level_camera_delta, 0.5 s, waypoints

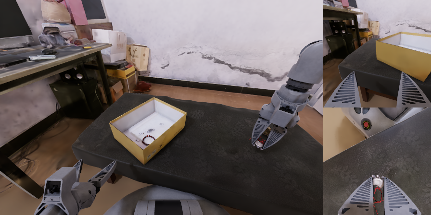R 394 419 343, -5 100 -5, -74 -1 67, 28. L -241 464 281, -1 41 91, 100 2 0, 119. Base. Camera 538, 0 58 81, 100 0 0

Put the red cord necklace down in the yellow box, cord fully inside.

R342383519532501502495 L500500500500500500501
